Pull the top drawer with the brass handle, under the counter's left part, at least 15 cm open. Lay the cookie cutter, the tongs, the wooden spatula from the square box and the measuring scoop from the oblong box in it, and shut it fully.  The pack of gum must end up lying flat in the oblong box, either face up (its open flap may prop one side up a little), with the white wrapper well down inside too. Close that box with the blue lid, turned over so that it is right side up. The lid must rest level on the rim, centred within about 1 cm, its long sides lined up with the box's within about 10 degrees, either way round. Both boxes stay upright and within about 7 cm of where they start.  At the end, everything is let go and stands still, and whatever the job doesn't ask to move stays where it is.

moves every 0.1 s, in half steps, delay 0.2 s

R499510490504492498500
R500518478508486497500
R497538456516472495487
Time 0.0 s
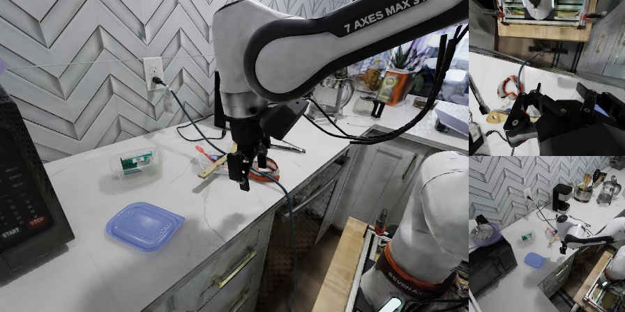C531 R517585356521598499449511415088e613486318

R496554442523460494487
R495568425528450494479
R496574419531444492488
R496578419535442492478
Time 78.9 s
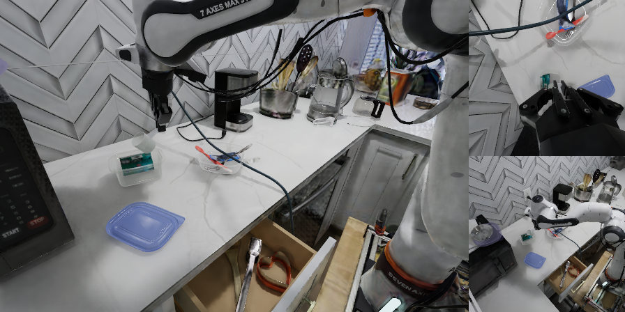C531 R452572395490598515548518415016e573495344

R643510354488542495490
R644510356490542497490
R644508358492542499490
R644510360492542499490
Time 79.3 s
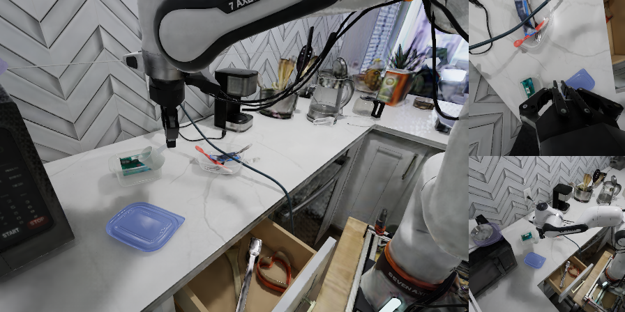C531 R465574374494599511532512406016e584489335

R642510362492544499490
R640512365492544501490
R638512367492544501490
R638514367492544499490
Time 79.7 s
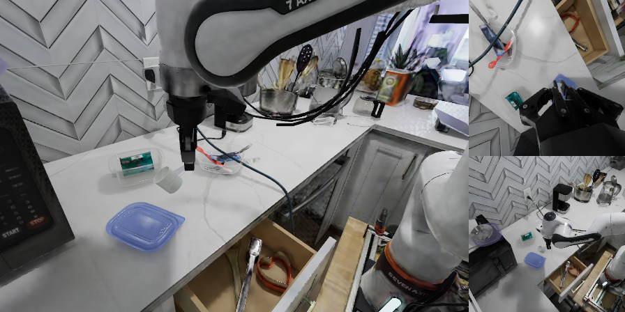C531 R480577354498600507513507401016e598486325

R637516369494544500490
R637520371494542500490
R631538381494540500490
R624558390494538500490e619536438
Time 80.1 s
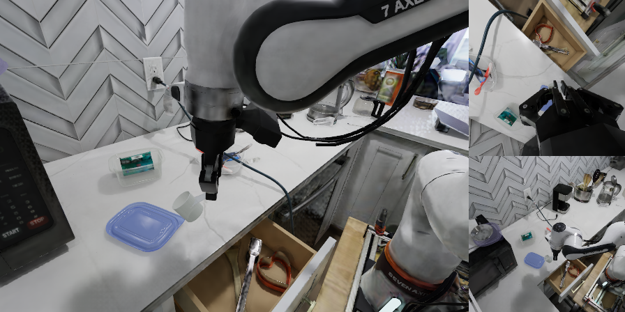C531 R495579333499600503493503400016e612487317

R604586419496532500490e586530452
R580608445498526500490
R554626478500518502490
R534636494500514502490
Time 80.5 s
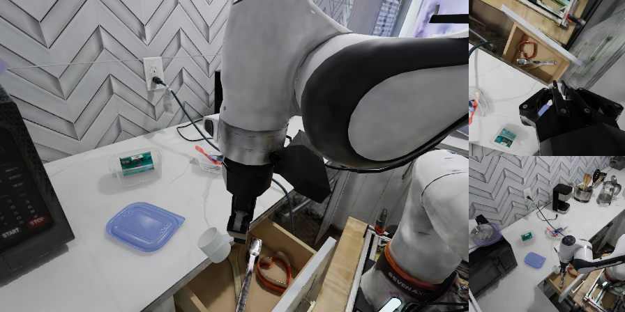C531 R509588316501600500477500403016e624489311

R522642504498510502490
R514646505498508502490
R506640506498506500490
R501632510498506500490
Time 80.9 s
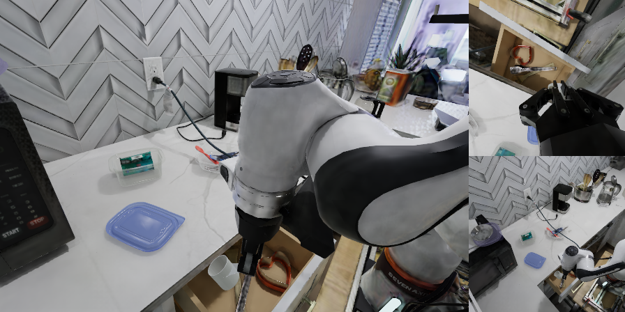C531 R513607313499600501473500404016e621489311

R495620518498506498490
R490612523
R488602523
R488594521
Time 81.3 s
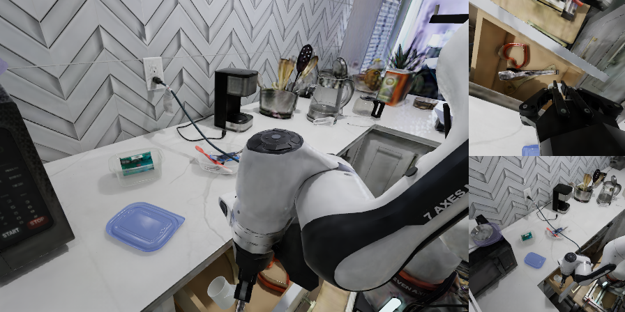C531 R512625314499600500472499404016e606487315

R493578514
R495566508
R498542506
R500522504
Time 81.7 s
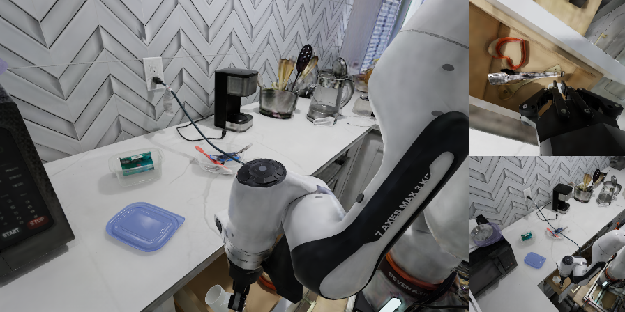C531 R510639316499600500472500404016e589488323

R502508506
R501498508
R503496512
R505496512
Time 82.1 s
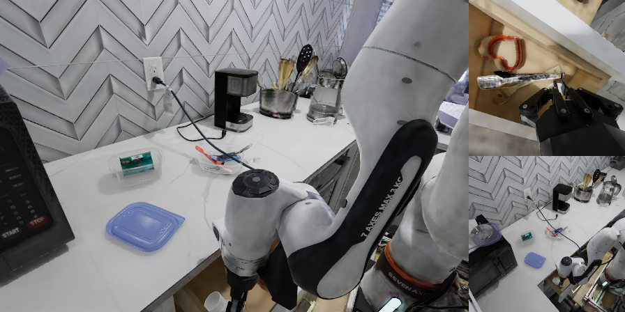C531 R510643315500600498471498404016e583489327

R507496515
R507496513
R507496509
R508496507
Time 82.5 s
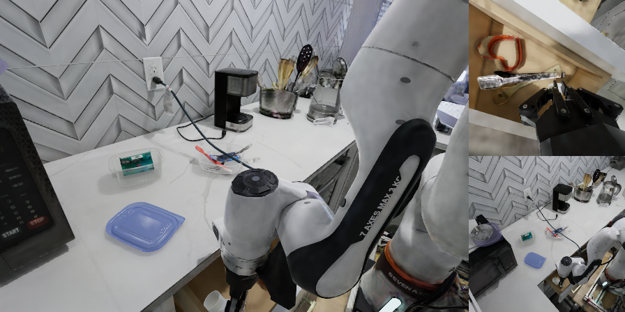C531 R509643316500600498470498405016e582489328

R508496505
R506496504
R504498502
hold
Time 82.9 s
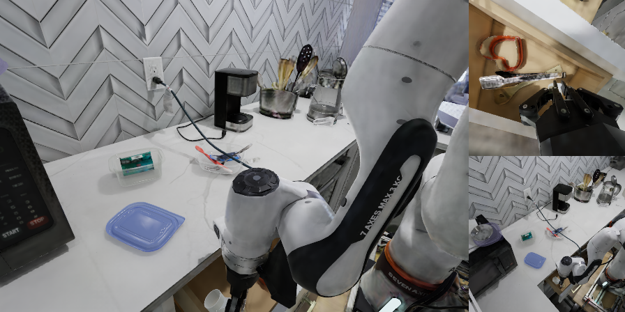C531 R510643317500600499470499405016e583489327

hold
hold
hold
hold
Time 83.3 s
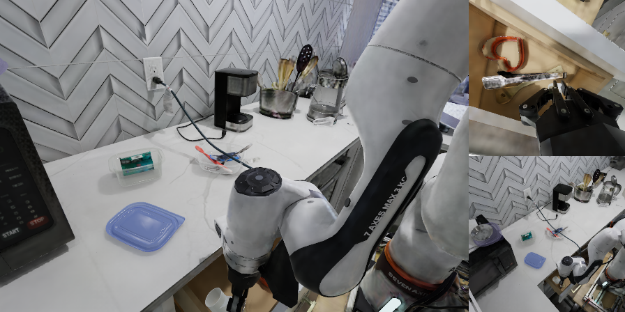C531 R510643317500600500470500405016e584489327

R500500498500500500514
R500500498500500500513
R500500498500500500513
R500500498500500500505
hold
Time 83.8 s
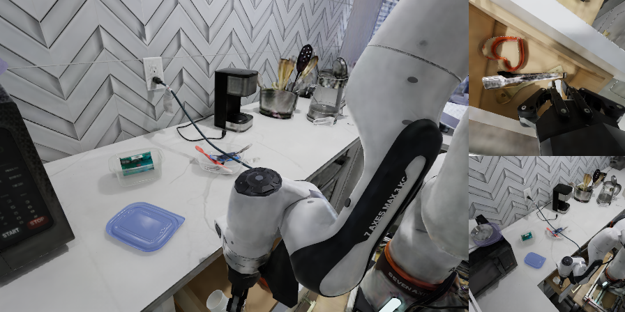C531 R510643317500600500470500405026e584489327

hold
hold
hold
hold
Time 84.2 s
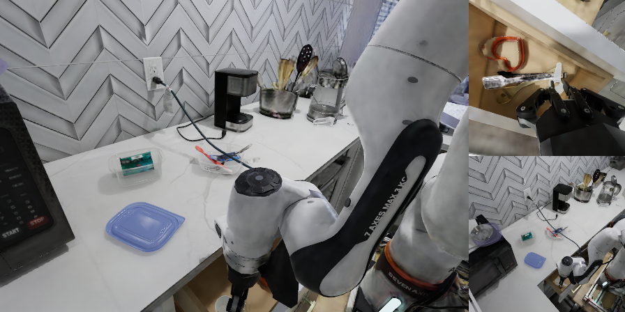C531 R510643317500600500470500405029e584489326

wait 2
R502476498
R502452498
R515418493502506496500
R523390492508510495500
R539376483517528491489
R554372478525542488489
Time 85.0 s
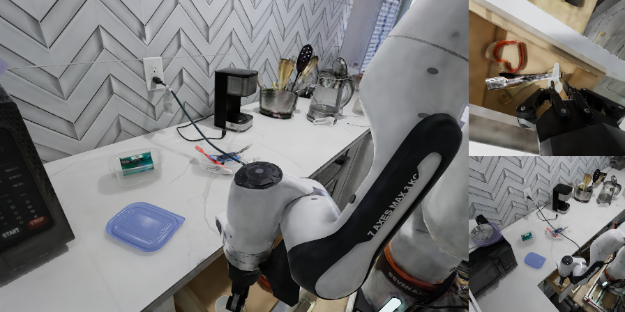C531 R511638316501600499466500406029e590488322

R574384467531554486483
R587398458535560484491
R602436443537550489484
R613470430537540489492
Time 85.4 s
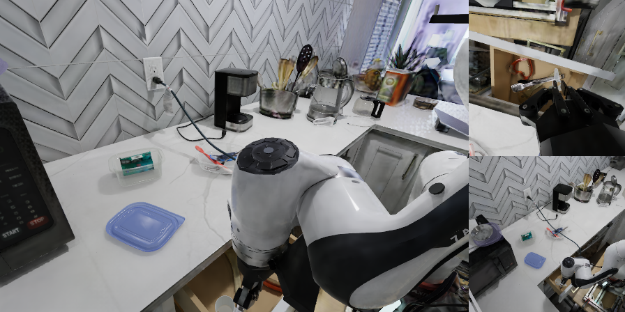C531 R519622312509599511449514415012e611488309

R595532438528526494494
R572578451520516497500
R542606473510510499500
R519618485502506500500
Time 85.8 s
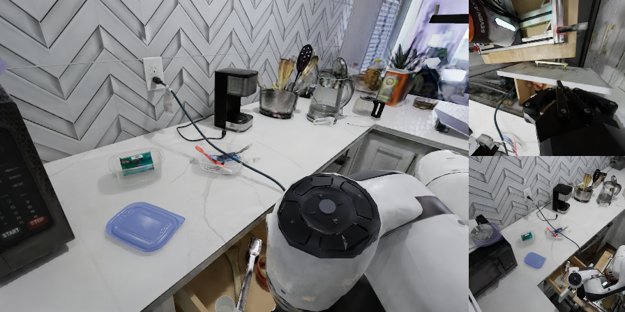C531 R534618303516595528435531431000e624492301

R492596499498504502500
R476572506496504502500
R468544504494502502500
R468528500494502502500
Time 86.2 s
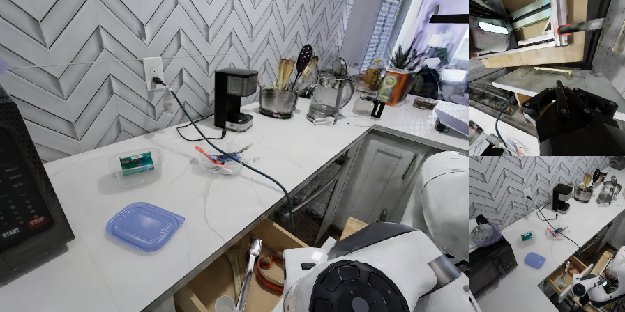C531 R538632304515592536432535436000e618492298

R470518498
R466512500496498502500
R457510507498498506500
R451510515499498508500
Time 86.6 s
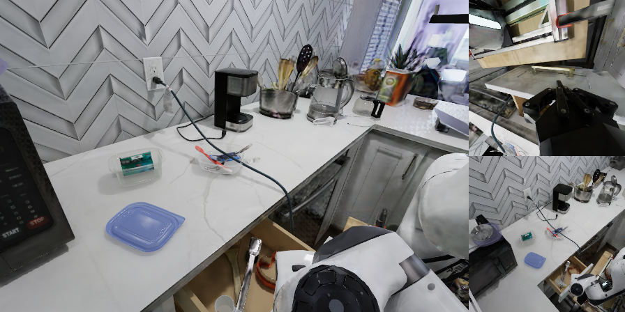C531 R536636306515592536431536437000e610492298

R438510530503498512500
R425512541507498517500
R416512550509500519500
R412510556511500519500
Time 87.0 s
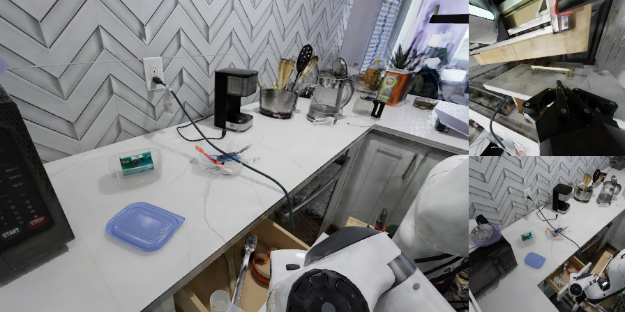C531 R532637310511591539430535438000e607492296

R410508560513498521500
R407506562517498521500
R407504564518496523500
R405504566520496523500
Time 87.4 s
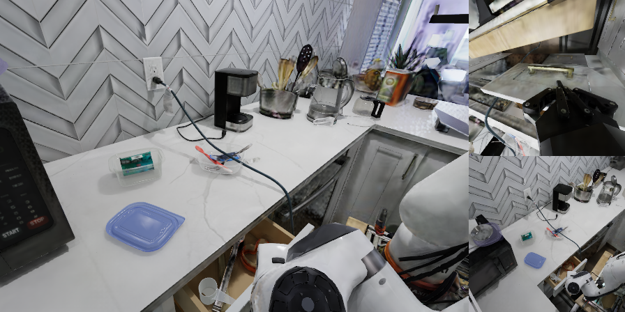C531 R523640317505589544426533441000e600494292

R403502569522496524500
R401502571522496524500
R403500567521496521500
R405500566519496519500
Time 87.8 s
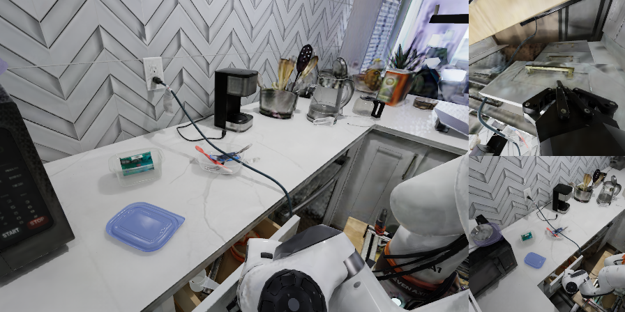C531 R515642326497586551423531444000e595500283

R420498553513496515500
R433498543509496511500
R446498532506496506500
R454498523502494506500
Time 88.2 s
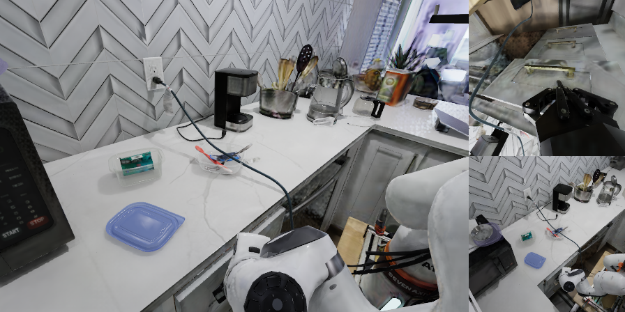C531 R507643335491581558421530446000e591507276

R459498519500494504500
R461496519500494504500
R462496521500494502500
R460496523500494502500
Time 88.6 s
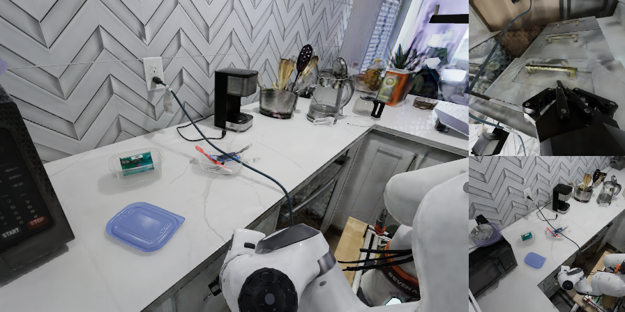C531 R504643338490580560420530447000e588509274

R463496519498494502500
R463496515498492502500
R463496509498492502500
R466496506500492502500
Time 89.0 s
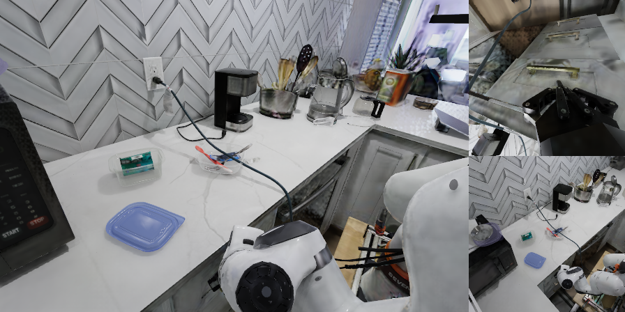C531 R504643341490580560420530448000e586510274

R468496504500492502500
R468496504500492502500
R474494496500494502500
R485492489
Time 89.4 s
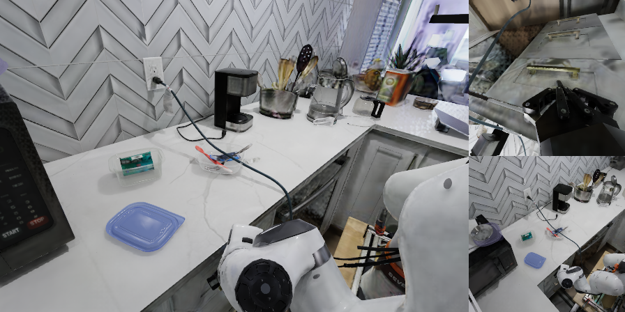C531 R503644341490580560420529447000e586510274

R495490482
R504488478
R506488478
R509490483
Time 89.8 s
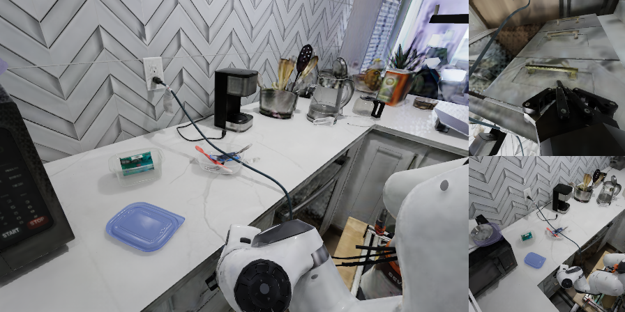C531 R502644341489580560421529446000e585510274

R511492487
R513494491
R513494491
R513494491
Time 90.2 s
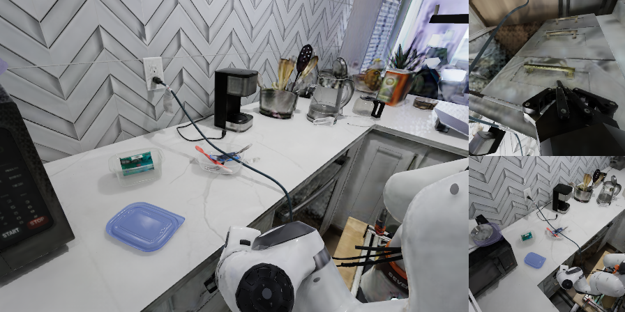C531 R501643339487579560422529445000e587510273

R515496491
R517498493
R514500497
R510502501
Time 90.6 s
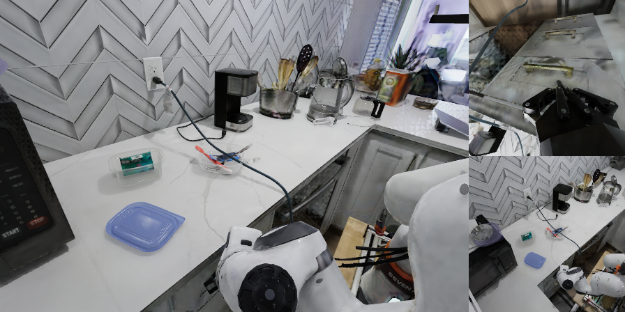C531 R501642338486579559422528445000e588510273

R506502500
R502500500
Re493492512
hold
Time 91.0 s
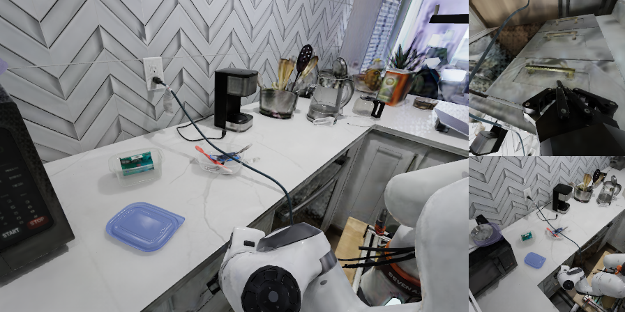C531 R503642338487579560421529445000e589510273

hold
R498502496
R498502496
hold
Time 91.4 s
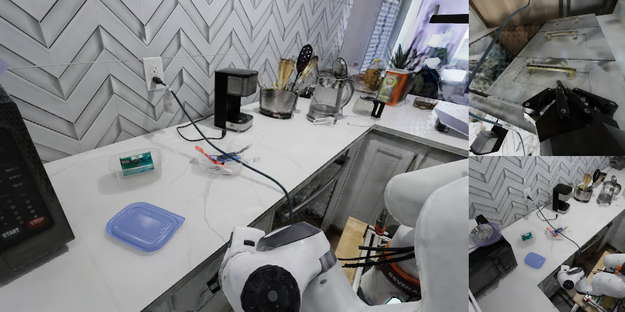C531 R503642339488579560421529445000e589510273

hold
hold
hold
hold
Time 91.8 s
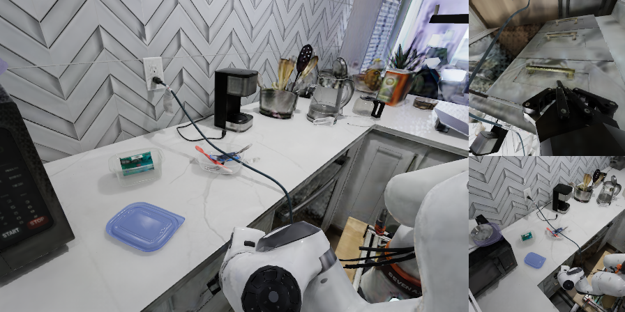C531 R503642338488579560421529445000e589509274

hold
hold
hold
hold
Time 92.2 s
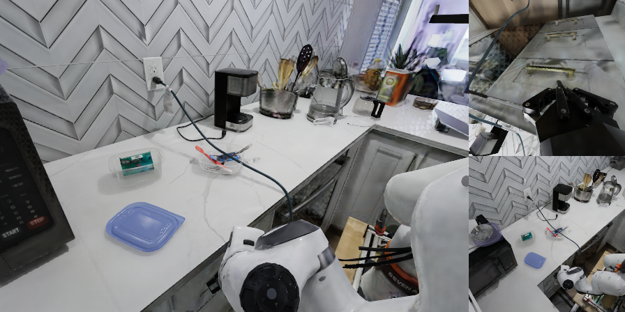C531 R503642338488580559421528446000e589508274

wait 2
R507482488498498498500
R512464477496498498500
R527436456486494497500
R542416437476492494500
R555402436465488490500
R562398442457488485500
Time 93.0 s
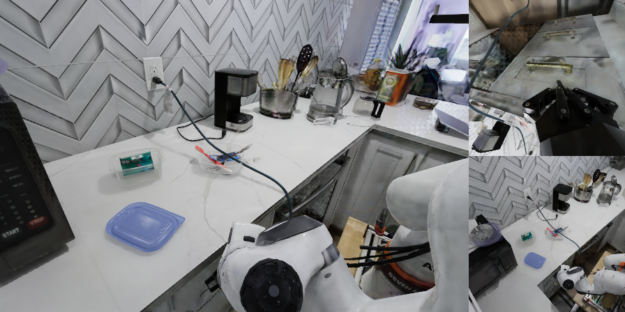C531 R502635336487580559421527445000e594505277

R555390464449488482500
R541376481445486482500e625460609
R510366507445486484500e592472591
R482358525449488488500
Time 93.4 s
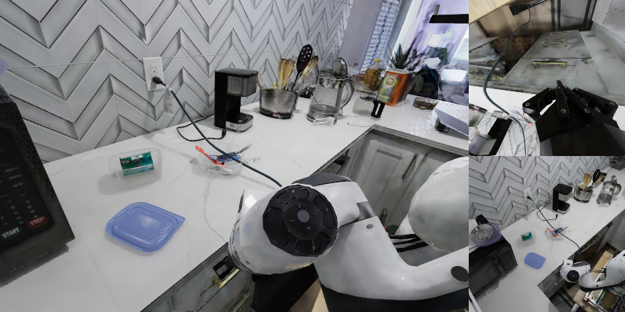C531 R507618330489589544424521439000e612495292

R438380552460492495500
R407410570468496500500
R382448582476500502500
R365474593478502500500
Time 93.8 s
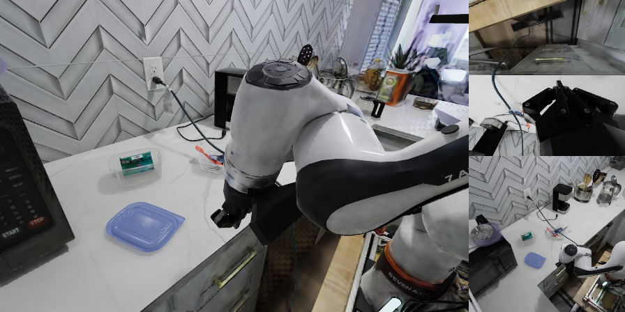C531 R504598338492597524426511434000e618491303

R355486602482502501500
R346490606482504501500
R342490605482504503500
R340488605484504503500
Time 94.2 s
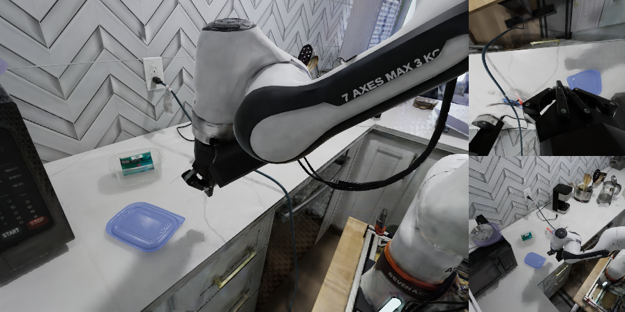C531 R487591353491598518423505436000e604487314

R340486603484506503500
R338486603484508503500
R337484601484510503500
R336486603486510503500
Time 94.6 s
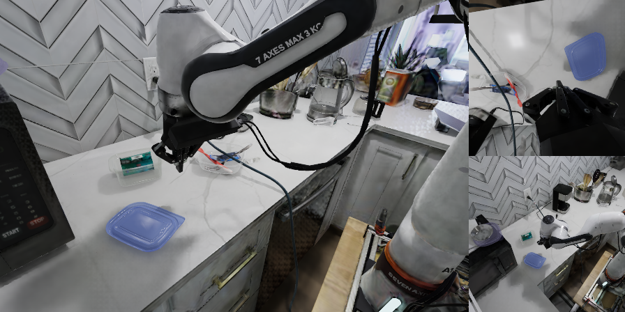C531 R467587371489599513422500438000e586489333

R339486599486510503500
R341490593486508505500
R361494570488506503500
R378498550490506503500
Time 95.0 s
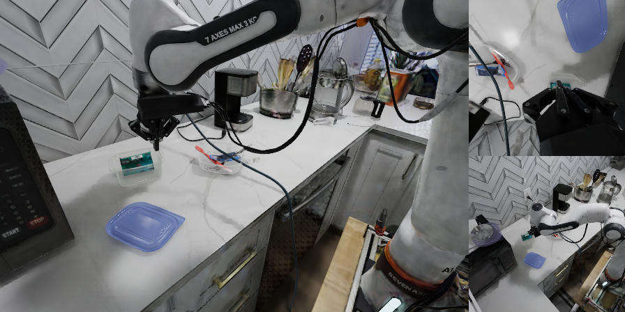C531 R447583390488599510418496443000e570498351

R412500520492502501500
R438500496
R459500483
R471498478
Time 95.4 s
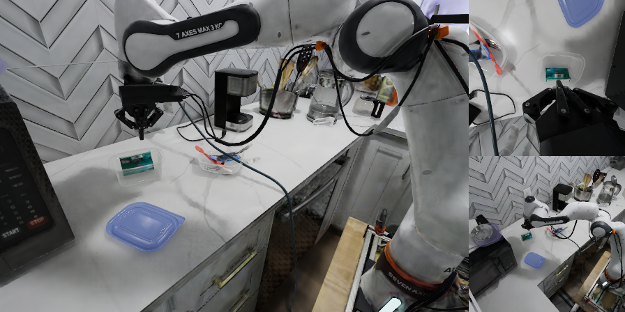C531 R434583401487599506416492446000e558510360

R478496476
R482498477
R485500479
R491502485
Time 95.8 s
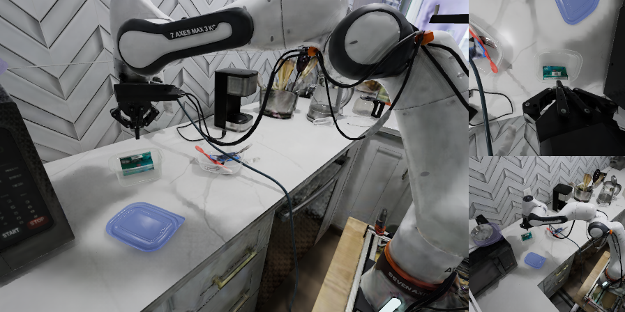C531 R431583400487599505416491446000e556513361

R496502494
hold
hold
hold
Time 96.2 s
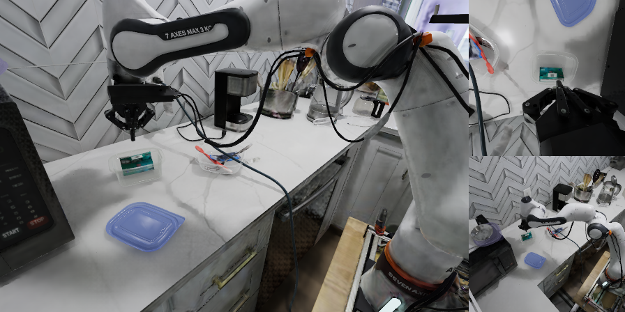C531 R429583398487599505417492445000e554513360

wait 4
R500504498500488500500
R500506500502476498500
R500512504504452494500
R498518506507434492500
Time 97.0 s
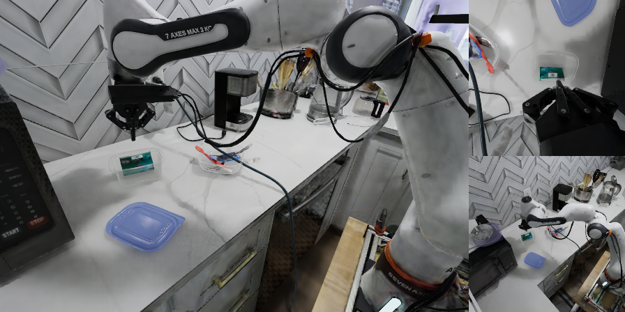C531 R430583398487599505418492444000e554514360

R493520508509420493500
R491522513511414493500
R491522515511412493500
R491520517511410491500
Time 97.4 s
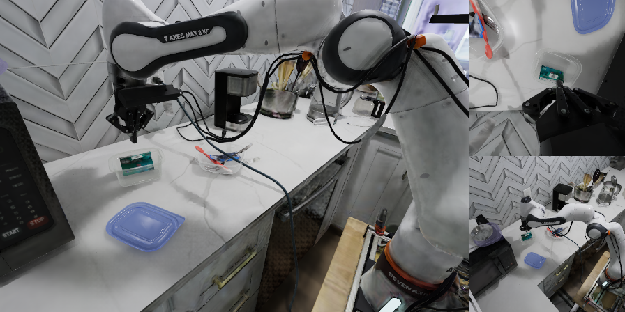C531 R430585398489599504437496422000e553515361

R491520517511410491500
R489518517511410493500
R489520517511410493500
R489518517511410493500
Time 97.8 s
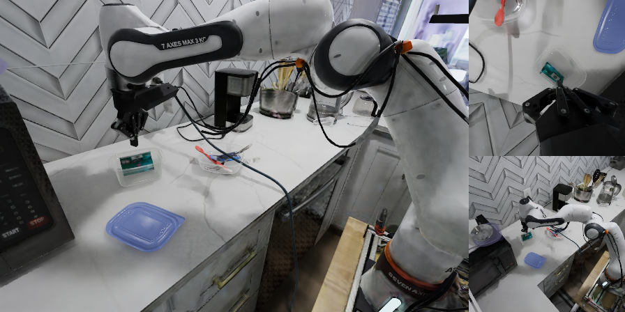C531 R429589399493600505475503403000e551519363

R489518517511410493500
R489518517511410493500
R489516515508420495500
R489514515508432495500
